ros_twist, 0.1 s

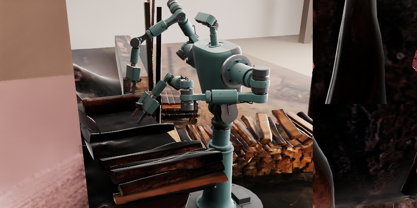R 412 -264 173, 17 12 -98, 1 99 12, 86. L 447 -47 85, 64 0 -77, 1 -100 1, 86. Camera 961 1676 823, -32 -88 -34, -94 34 0

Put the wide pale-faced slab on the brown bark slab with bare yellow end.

right_twist: {linear: {x: 0.000, y: 0.000, z: 0.000}, angular: {x: 0.00, y: 0.00, z: 0.00}}
right_gripper: {position: 0.086}
left_twist: {linear: {x: 0.003, y: 0.001, z: -0.009}, angular: {x: 0.00, y: 0.00, z: 0.00}}
left_gripper: {position: 0.086}
